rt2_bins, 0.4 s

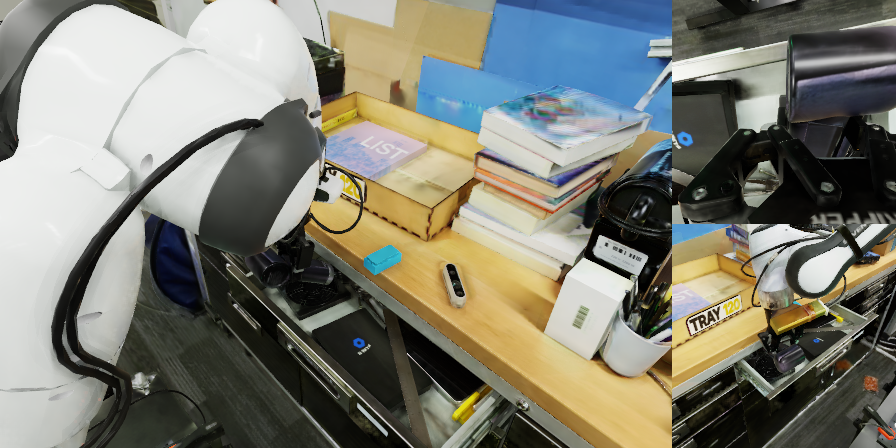R 462 245 -41, -16 -5 -99, 19 98 -8, 50. Camera 85 -325 573, 53 60 -60, 75 -66 0

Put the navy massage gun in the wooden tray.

0 122 128 152 128 110 128 224
